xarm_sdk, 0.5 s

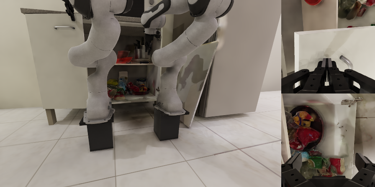R 328 -173 453, 37 0 -93, -93 0 -37, 85. L 258 386 665, 72 3 -69, -70 1 -72, 1. Camera -726 129 353, 95 -21 -25, -22 -98 0
right.set_servo_cartesian([327.7, -172.5, 452.7, -158.0, 0.3, -90.2])
right.set_gripper_position(846)
left.set_servo_cartesian([257.6, 385.9, 664.6, -134.0, 1.4, -89.1])
left.set_gripper_position(12)

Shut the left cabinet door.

right.set_gripper_position(850)
left.set_servo_cartesian([319.1, 373.8, 661.1, -132.8, -0.3, -89.9])
left.set_gripper_position(3)
